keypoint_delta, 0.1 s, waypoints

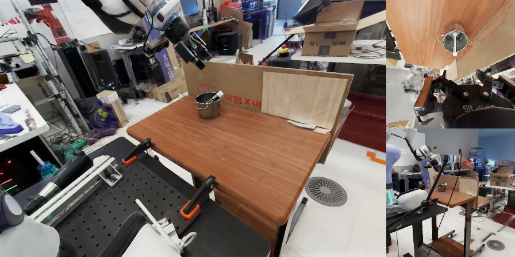R 22 171 644, 60 78 -18, 31 -2 95, 87. Camera 359, -8 55 83, 99 14 0

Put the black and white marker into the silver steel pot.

R496497496497499497497504497
